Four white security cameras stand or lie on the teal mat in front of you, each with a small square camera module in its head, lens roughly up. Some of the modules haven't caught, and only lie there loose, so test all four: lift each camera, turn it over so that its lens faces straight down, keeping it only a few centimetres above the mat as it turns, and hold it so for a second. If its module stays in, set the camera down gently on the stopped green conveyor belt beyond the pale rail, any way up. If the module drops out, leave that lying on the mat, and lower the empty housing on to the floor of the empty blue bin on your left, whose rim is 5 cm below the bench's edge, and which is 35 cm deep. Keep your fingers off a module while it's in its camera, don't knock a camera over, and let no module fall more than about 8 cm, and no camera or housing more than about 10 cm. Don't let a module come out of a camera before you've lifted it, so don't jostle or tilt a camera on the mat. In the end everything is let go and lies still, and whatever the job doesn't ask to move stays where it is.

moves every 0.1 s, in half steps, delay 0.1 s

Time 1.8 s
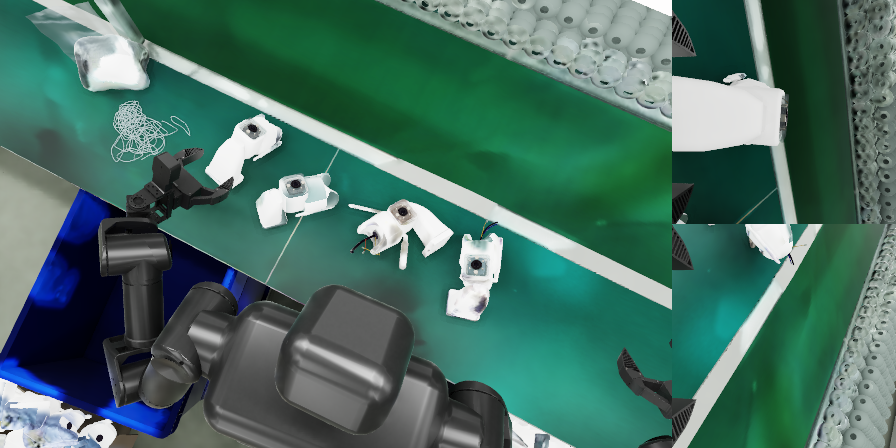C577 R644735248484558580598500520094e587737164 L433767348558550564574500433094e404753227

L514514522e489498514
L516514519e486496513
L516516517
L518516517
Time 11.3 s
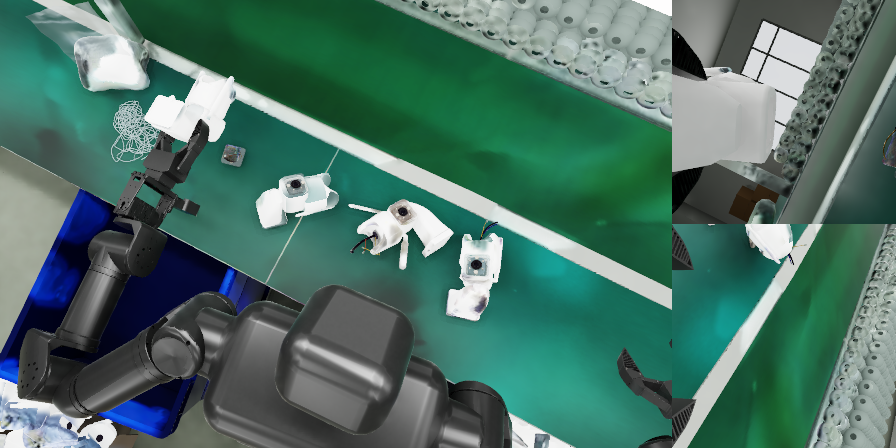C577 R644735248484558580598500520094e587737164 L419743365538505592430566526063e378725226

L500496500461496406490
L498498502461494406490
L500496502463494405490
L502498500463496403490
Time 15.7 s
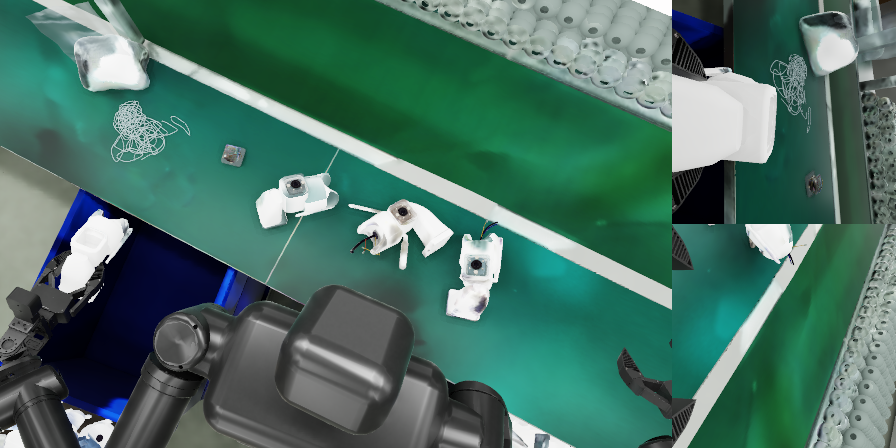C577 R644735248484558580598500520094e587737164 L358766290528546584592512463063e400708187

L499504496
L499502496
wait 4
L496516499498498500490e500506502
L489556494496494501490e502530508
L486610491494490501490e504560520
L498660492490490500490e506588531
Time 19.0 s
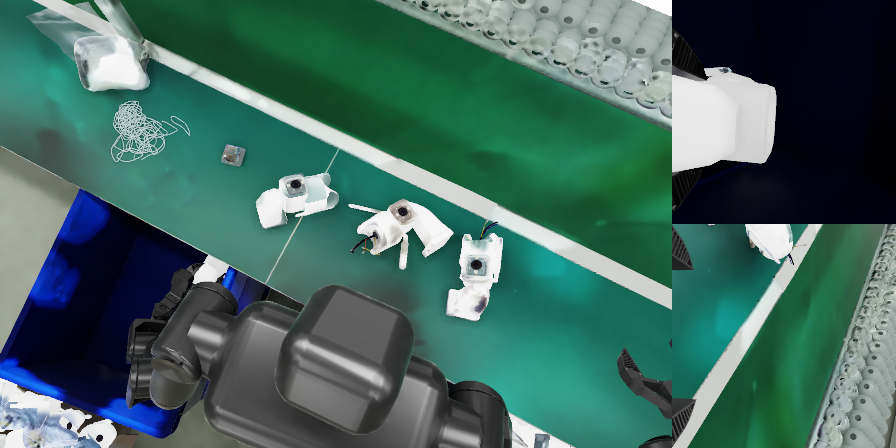C577 R644735248484558580598500520094e587737164 L403867294538570561585500447064e411756226

L500504500498500500531e491496504
L502502500498500500528
L507504493498502500514
L503504495
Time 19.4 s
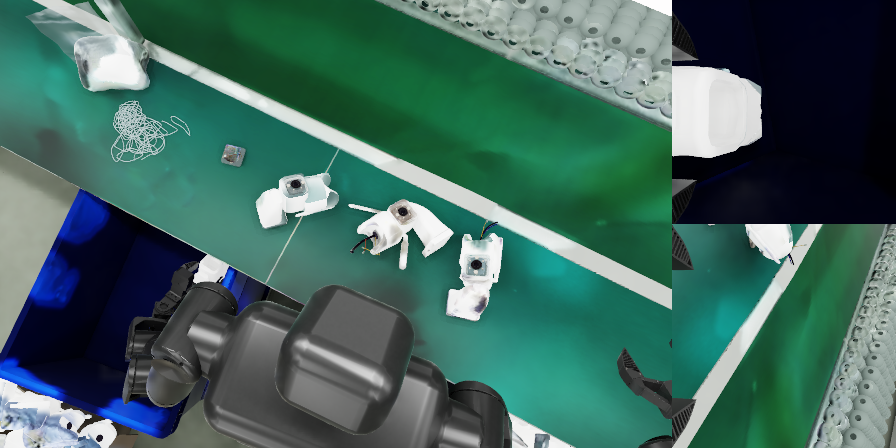C577 R644735248484558580598500520094e587737164 L403867295538570561585500447095e410756227

L501502496
L502502498
hold
L502456498
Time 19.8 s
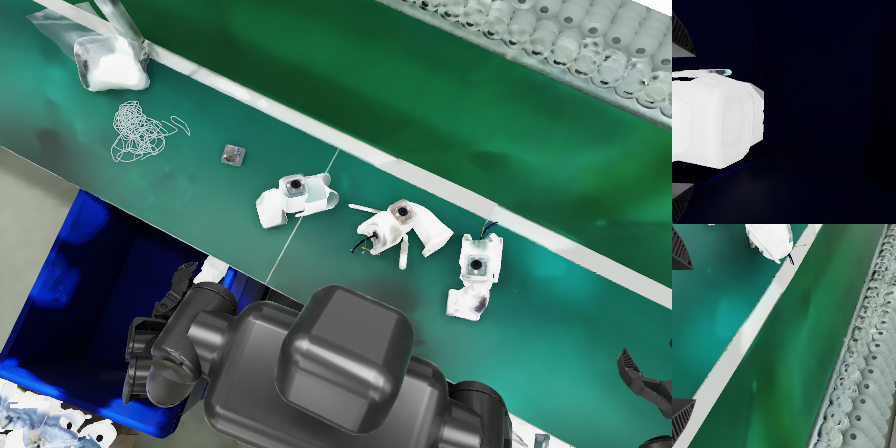C577 R644735248484558580598500520094e587737164 L403866295538570560585500447094e409753221

L502410498
L497380496
L498380498e456412413
L500384500e445406435
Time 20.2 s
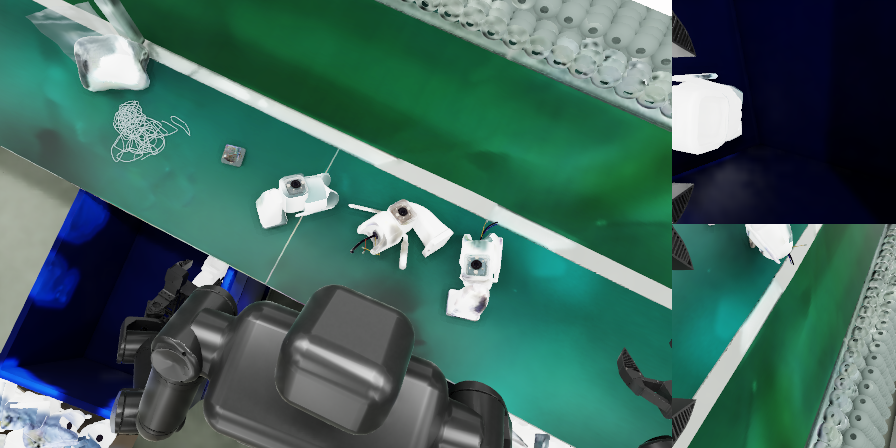C577 R644735248484558580598500520094e587737164 L402845295537570561586500448094e406741205

L507388493
L505390493
L498386498e460406463
L500386498e454398472
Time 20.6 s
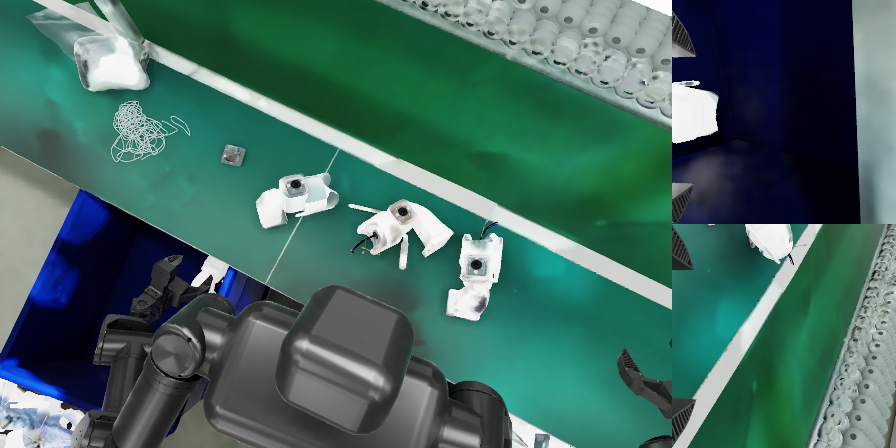C577 R644735248484558580598500520094e587737164 L403822295538570561585500448094e399723195

L501390494
L501390496
L500388500
L502388498e480392492
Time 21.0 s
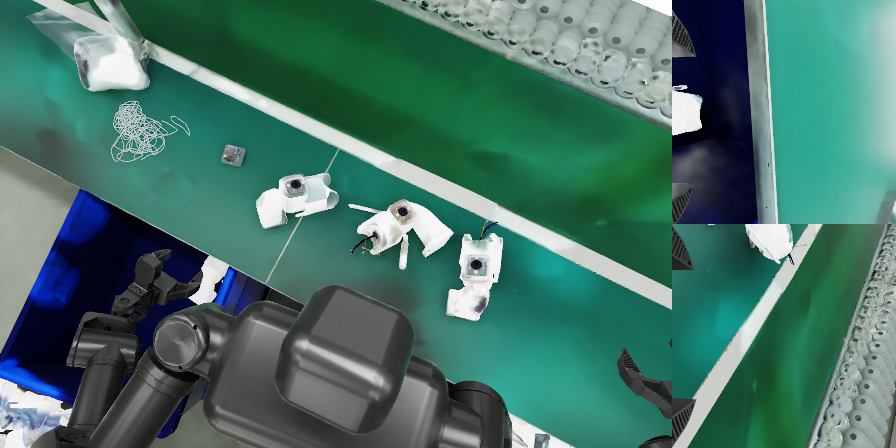C577 R644735248484558580598500520094e587737164 L403802295538570561585500447094e395706191

L500388498e479384498
L501392496
L500392498
L500390498e515392501
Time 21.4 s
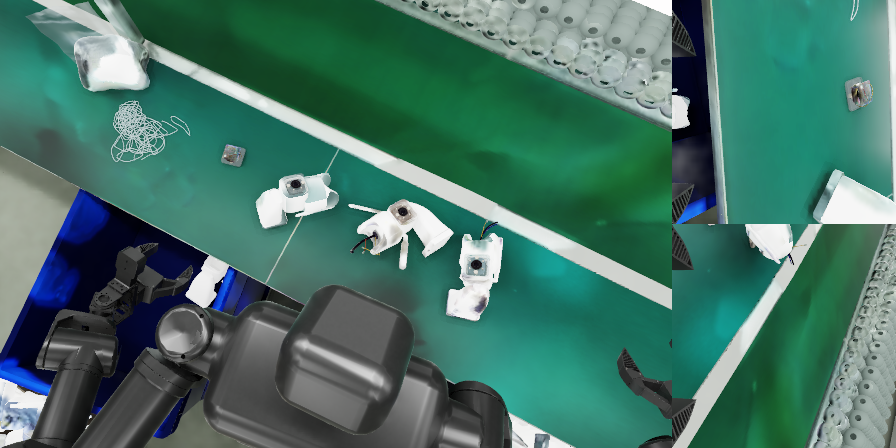C577 R644735248484558580598500520094e587737164 L403779295538570561585499447094e394686189

L500390498e518382509
L499438494
L499484496
hold
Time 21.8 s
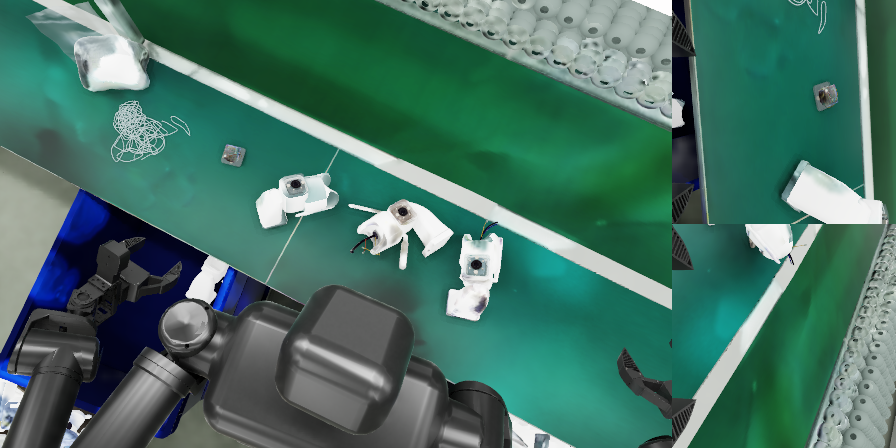C577 R644735248484558580598500520094e587737164 L403765294538570561585500447094e397672190

hold
L509502506501504496500e491510504
L531510522508510486500e472536512
L557520544515516475500e450572524
L584528557518524468500e437602541
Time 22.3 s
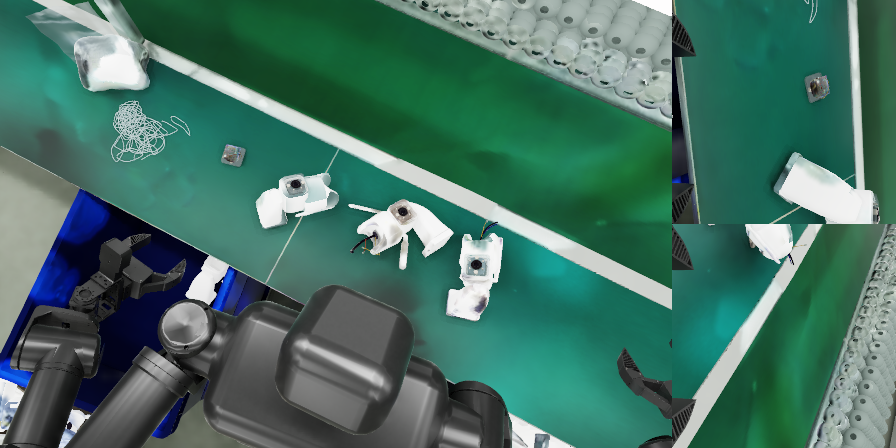C577 R644735248484558580598500520094e587737164 L409767299548563561581495441094e391680194

L607528567522534465500e429620565
L622520570524542465500e429626587
L625516565524546469500e440620608
L617510557524548477500e452604617
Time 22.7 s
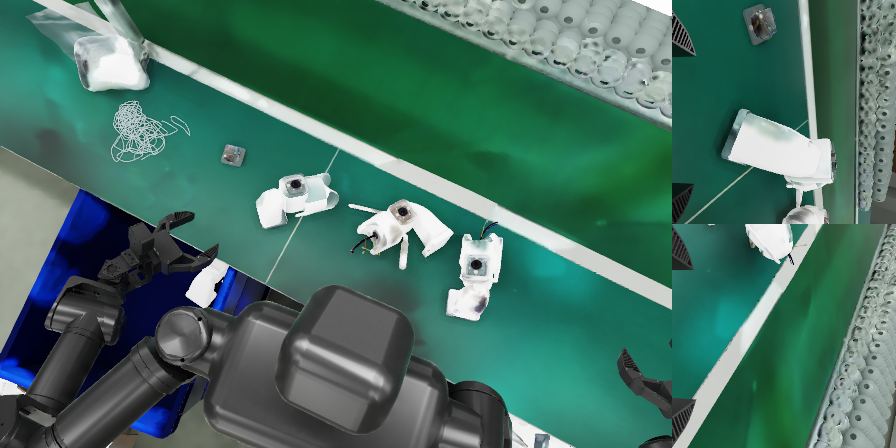C577 R644735248484558580598500520094e587737164 L436771313580536548554490416094e378703212

L603506545522546486500e464582619
L580502535519542492500e476558609
L556502526516532497500e485538589
L530502519510518498500e492520554
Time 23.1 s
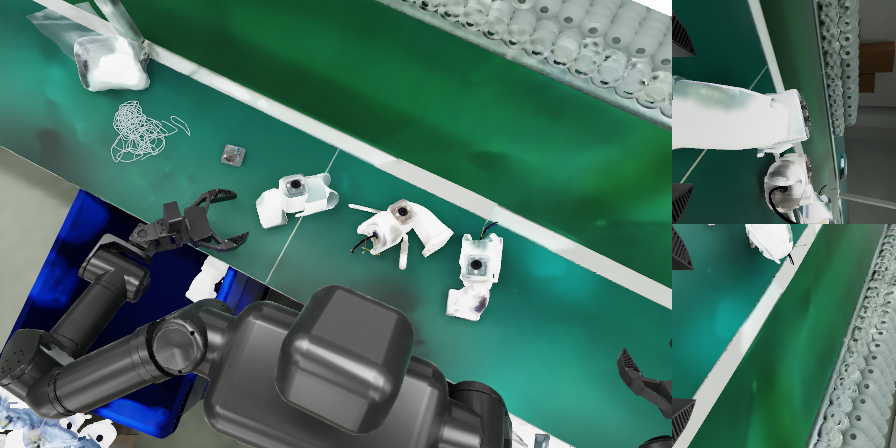C577 R644735248484558580598500520094e587737164 L451771319592527530531499405094e373715228

L511502506504508499500e498508523
hold
hold
hold
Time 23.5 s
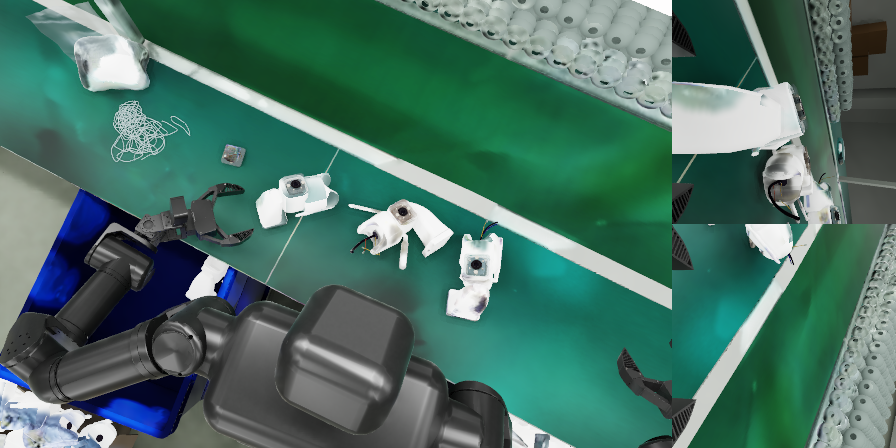C577 R644735248484558580598500520094e587737164 L453772320593526527528500404094e372717234

hold
L511506504
L522510508
L526510509
L526510509
L522508506
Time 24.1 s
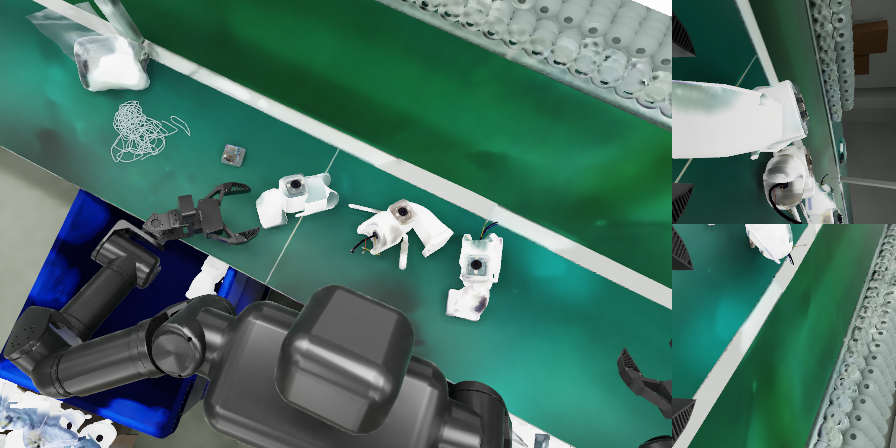C577 R644735248484558580598500520094e587737164 L457774321593526527528500404094e372718236

L522506506
L524506508
L526504507
L526504507
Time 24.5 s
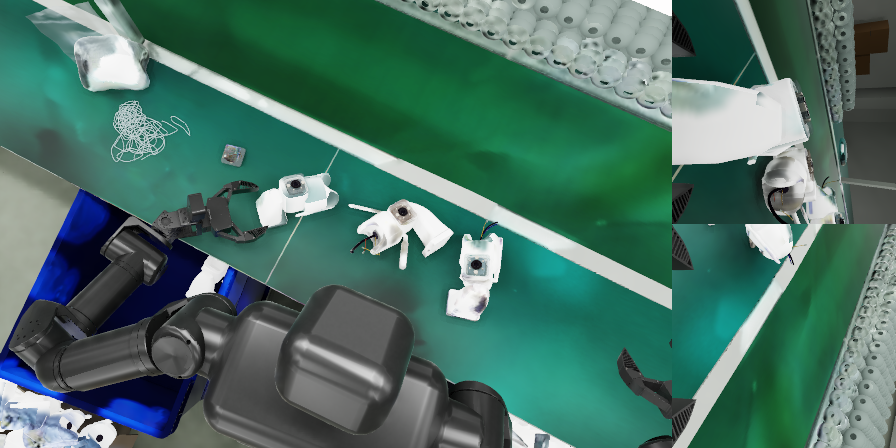C577 R644735248484558580598500520094e587737164 L461775323593526527528500404094e373720238

L524504506
L522502506
L519502504
L517502505
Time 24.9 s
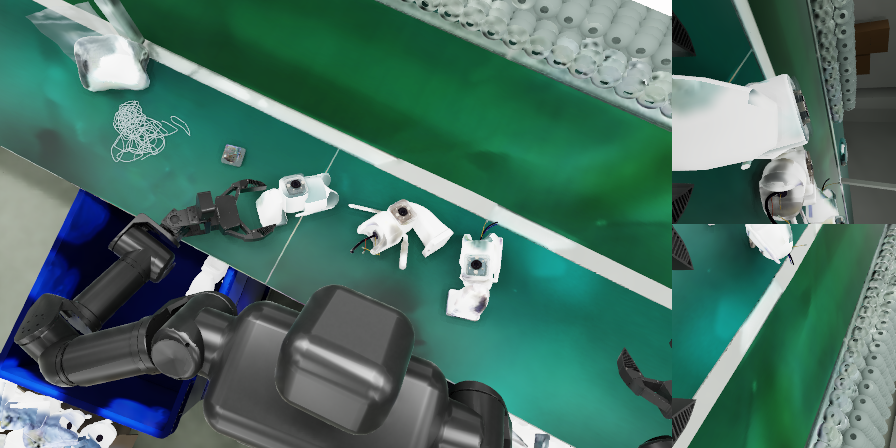C577 R644735248484558580598500520094e587737164 L465777324593526527528500404094e373722241

L515504503
L513502504
L511502504
L507500503500500500460
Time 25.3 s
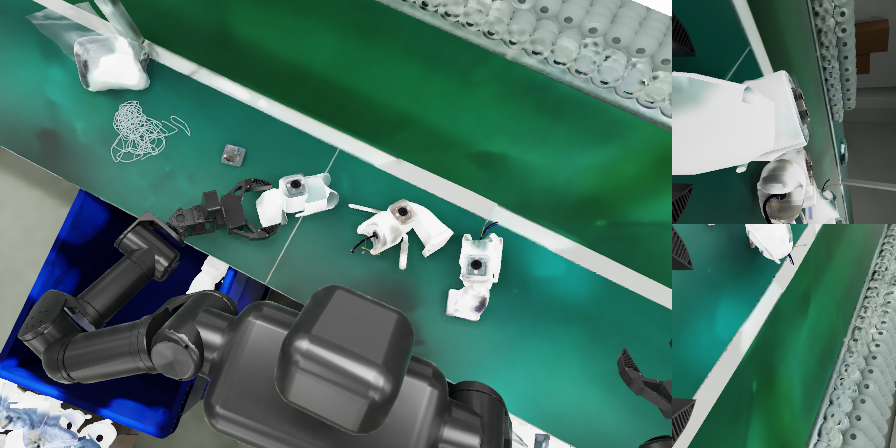C577 R644735248484558580598500520094e587737164 L467777325593526527528500404094e374723242

L504500501500500500460
L502500500500500500460
L502500500500500500460
L500498502500498500460
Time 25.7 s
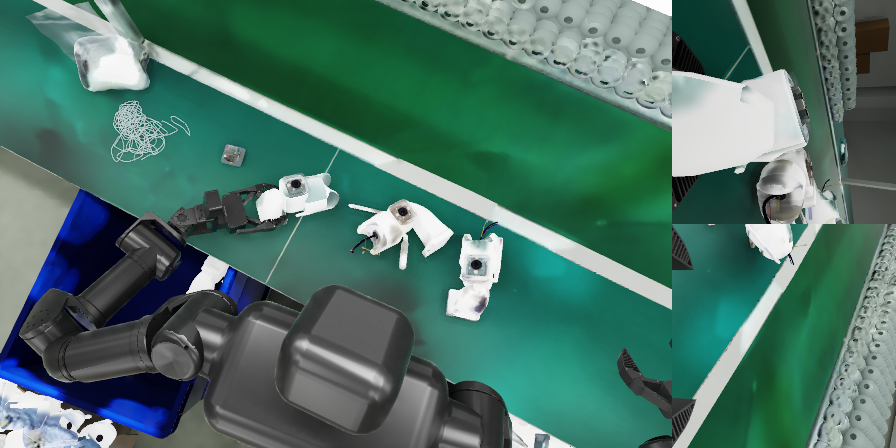C577 R644735248484558580598500520094e587737164 L468777325593526527528500404060e374723242

L500498502500498500460
L500498500500500500460
L500478500
L500458500
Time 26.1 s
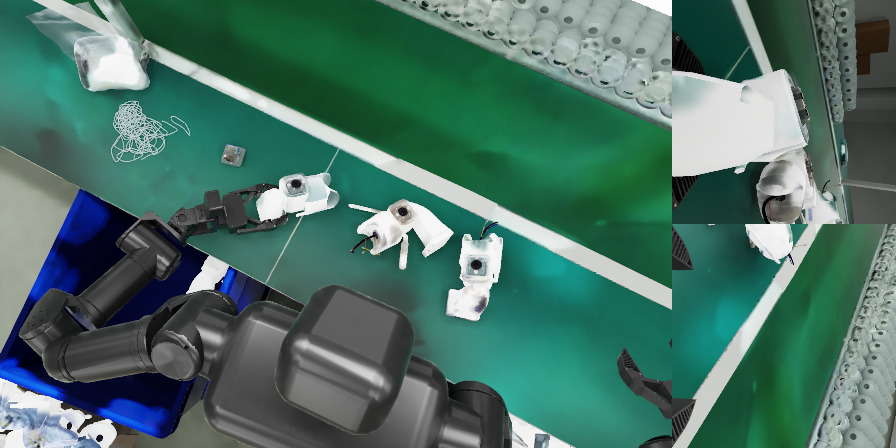C577 R644735248484558580598500520094e587737164 L468775325593527527528500404060e373722242

L502466502
L502488500
hold
hold
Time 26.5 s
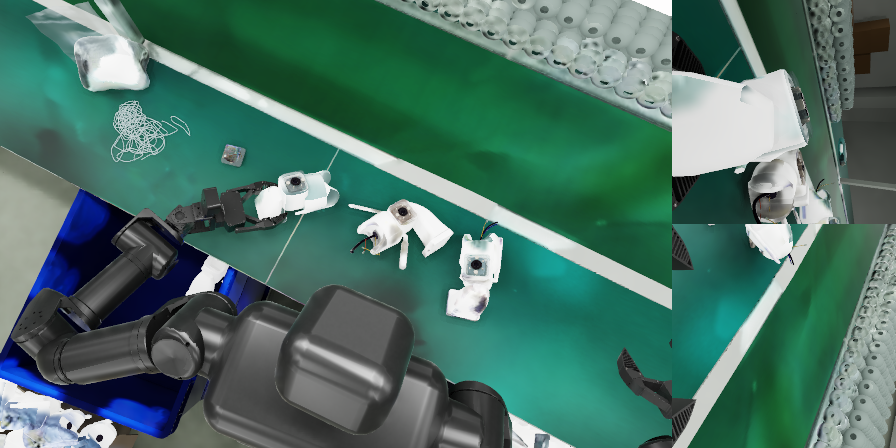C577 R644735248484558580598500520094e587737164 L468772325593526527528503404060e373721241

L500496502
L500496502
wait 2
L501498504517500505490
L500498508533502510490
L498500509535504512490
L498502513535502513490
L498502513533502514490
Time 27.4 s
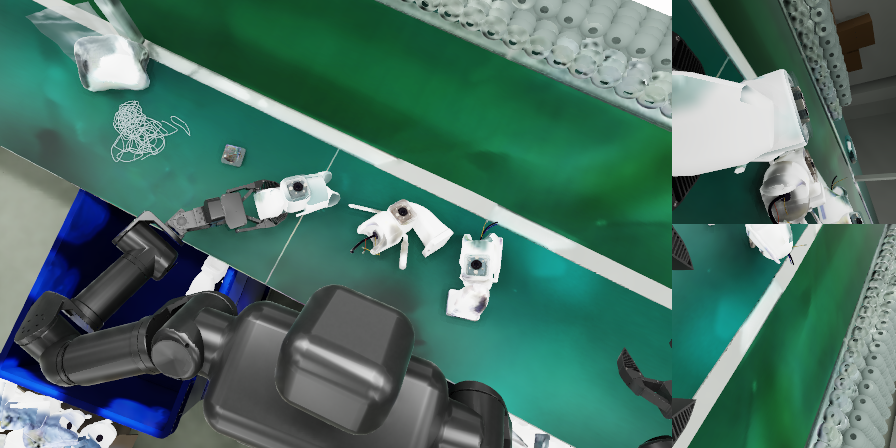C577 R644735248484558580598500520094e587737164 L468772326591527531524527407060e373723241

L498502511533504514490
L498502513534504516490
L498502513534504516490
L498500513534504518490
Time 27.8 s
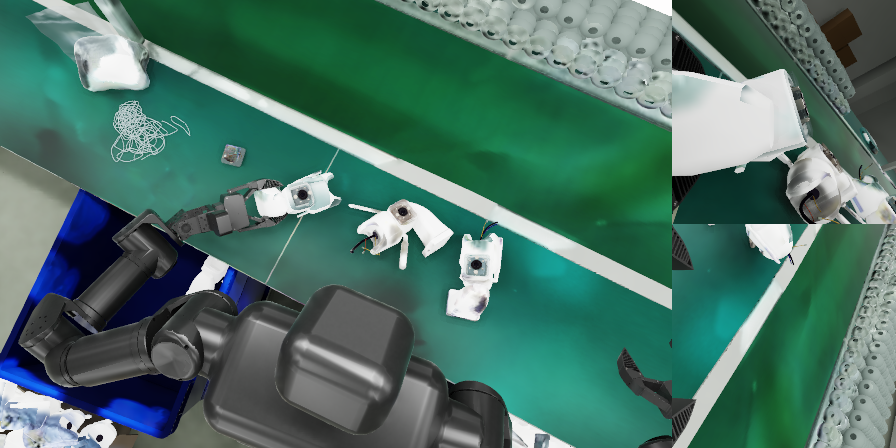C577 R644735248484558580598500520094e587737164 L468773328589529535516551416060e374724240

L496502513534504518490
L498500511534506516490
L498502511532506518490
L496500513532504518490
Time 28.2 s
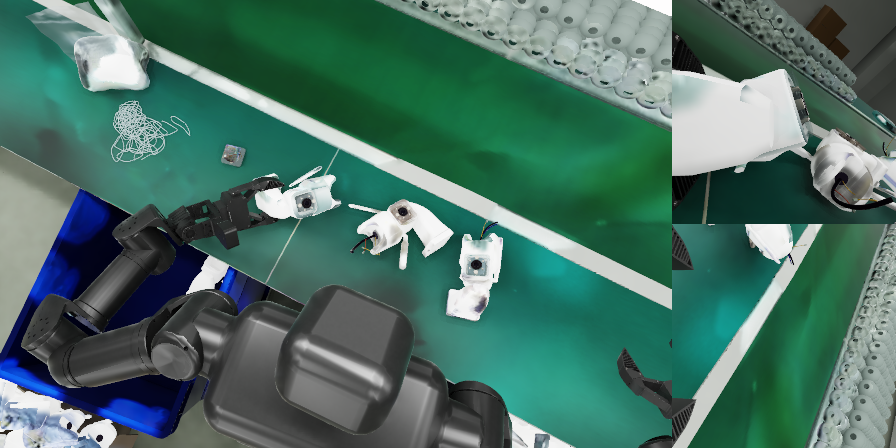C577 R644735248484558580598500520094e587737164 L468774330586533539502574433060e375726240

L500492512532506518490
L500486510532508518490
L500482512532508518490
L500480510532508518490
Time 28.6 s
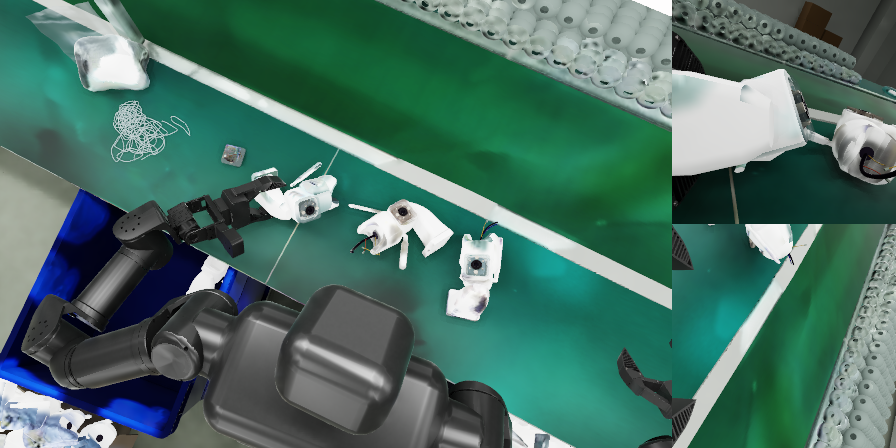C577 R644735248484558580598500520094e587737164 L468773331584536541488586449060e375726239

L500478510532508518490
L498478509532508520490
L498478509532508520490
L500478508530508519490
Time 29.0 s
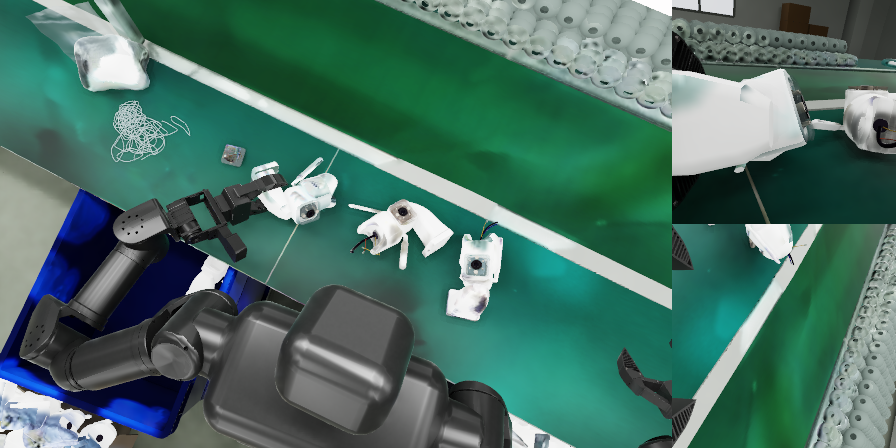C577 R644735248484558580598500520094e587737164 L468768333581538545470592475060e375725239

L500480508530508519490
L500482508532510518490
L500482508530510519490
L500482508530510519490
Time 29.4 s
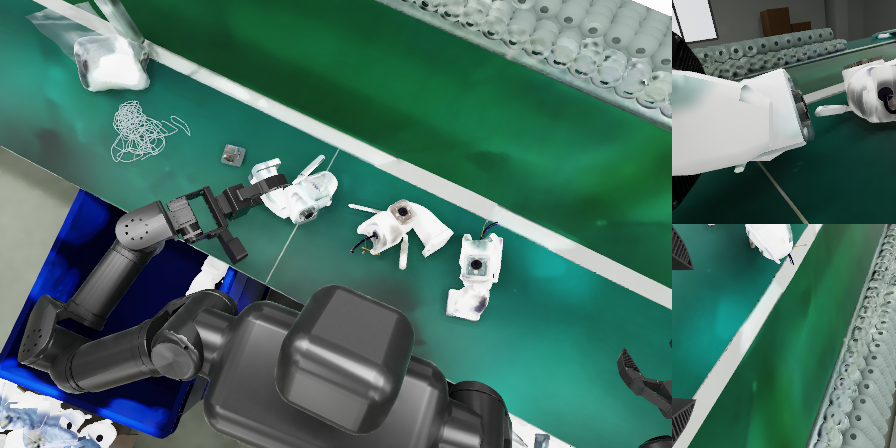C577 R644735248484558580598500520094e587737164 L468765334579540547456590499060e375725238

L500480508532510518490
L500484508532510518490
L500484508532510516490
L499486506532510516490
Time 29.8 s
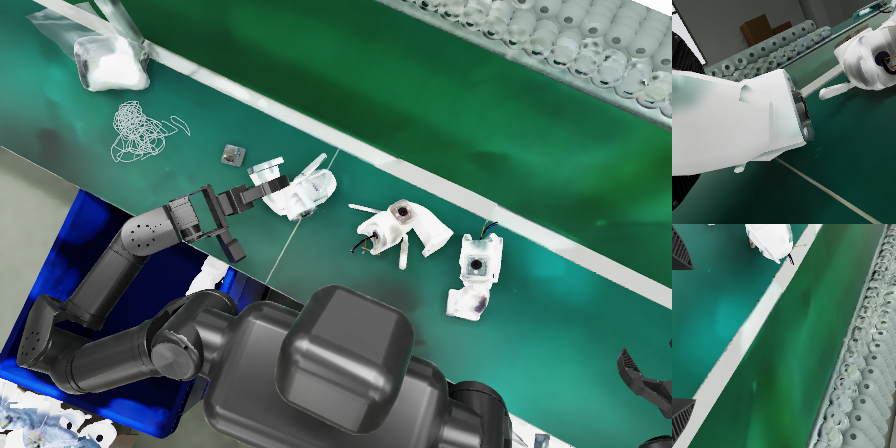C577 R644735248484558580598500520094e587737164 L468762335578539550445580523060e375725237

L500486508532510516490
L499488506534510516490
L499488506534510516490
L499488506533510514490
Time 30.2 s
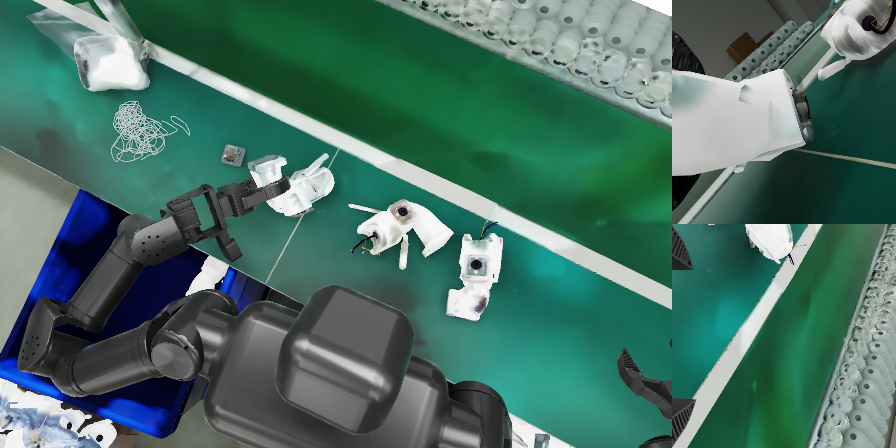C577 R644735248484558580598500520094e587737164 L468761336577537552439566543060e375725236

L500488508535510512490
L499490506535508512490
L501490504533508512490
L501486504535508512490
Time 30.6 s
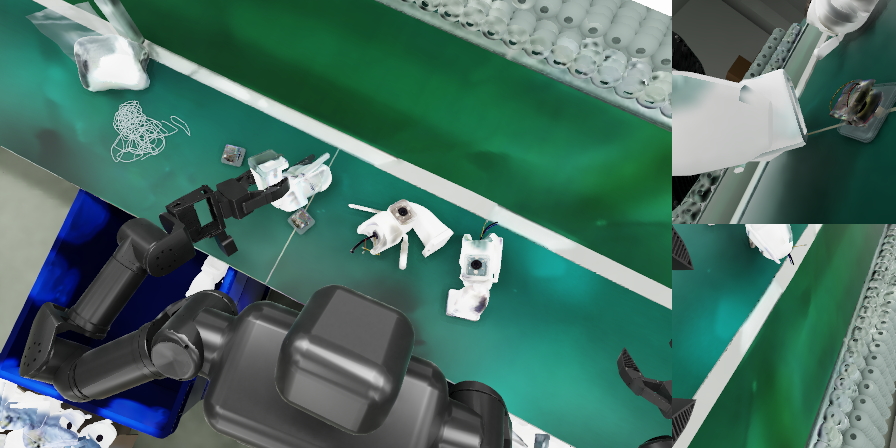C577 R644735248484558580598500520094e587737164 L467758337578530555437543565060e376726233

L501486504534508510490
L502488500534508508490
L500488500536506509490
L500492500536506507490
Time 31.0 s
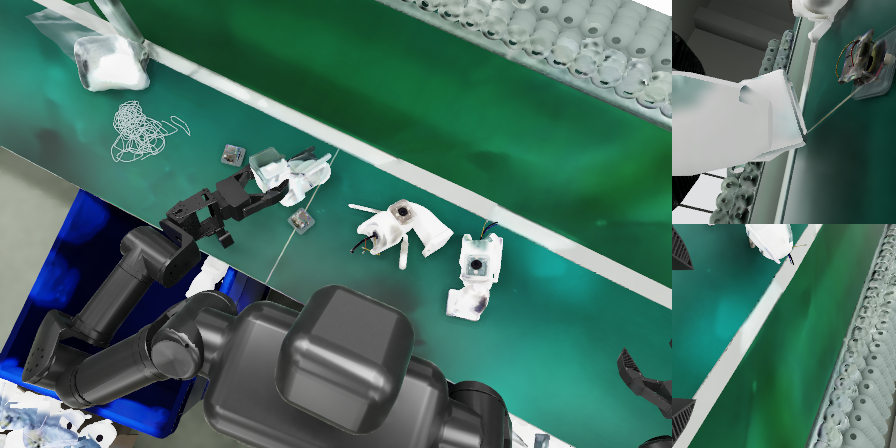C577 R644735248484558580598500520094e587737164 L468756338579522557439522576060e378727230

L500496500536506507490
L498498502536504507490
L498496502536502505490
L498498502536502505490
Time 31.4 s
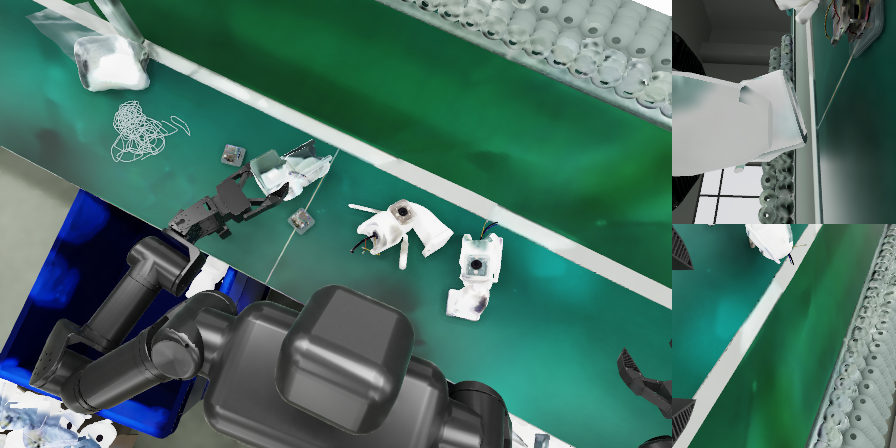C577 R644735248484558580598500520094e587737164 L468755337581510558442494581060e381731226

L500500502538502505490
L498500502538500505490
L500500502537500503490
L500498502520500500490
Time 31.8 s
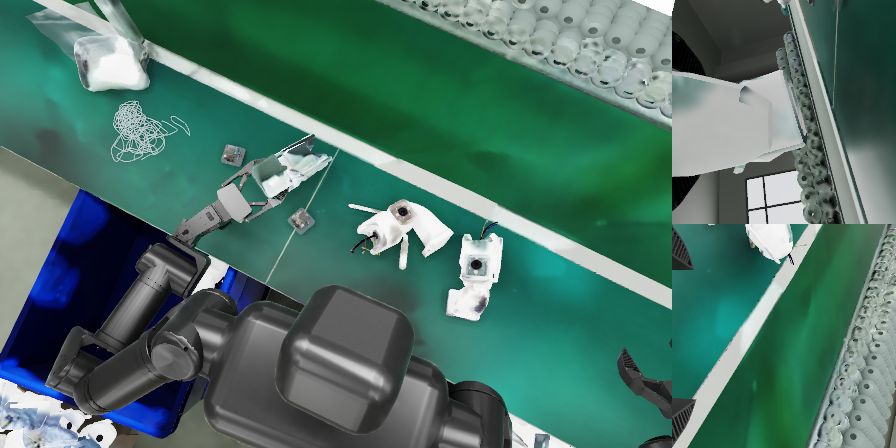C577 R644735248484558580598500520094e587737164 L468755337581499558444472578060e384735226

hold
hold
hold
hold
hold
